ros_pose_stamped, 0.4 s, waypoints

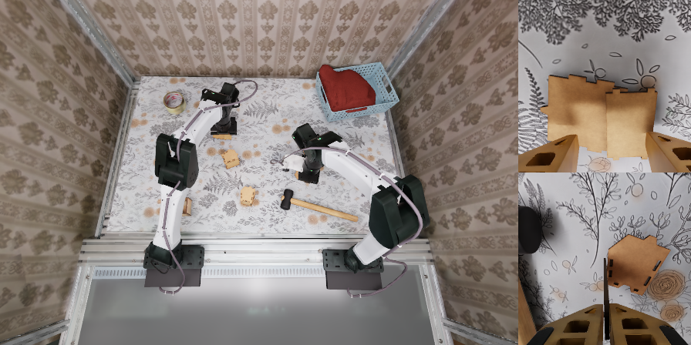R 288 -150 65, -2 0 -100, 97 -23 -1, 2. L 484 165 24, 14 9 -99, 6 -99 -8, 44. Camera 23 21 850, 33 0 -94, 2 -100 1
right_pose: {position: {x: 0.2878, y: -0.1505, z: 0.0649}, orientation: {x: -0.783, y: -0.622, z: 0.007, w: 0.004}}
right_gripper: {position: 0.0022}
left_pose: {position: {x: 0.4836, y: 0.1651, z: 0.0242}, orientation: {x: -0.996, y: -0.029, z: -0.070, w: 0.041}}
left_gripper: {position: 0.0444}

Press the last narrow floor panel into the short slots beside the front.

right_gripper: {position: 0.0000}
left_pose: {position: {x: 0.4771, y: 0.1604, z: 0.0090}, orientation: {x: -0.997, y: -0.019, z: -0.061, w: 0.049}}
left_gripper: {position: 0.0451}
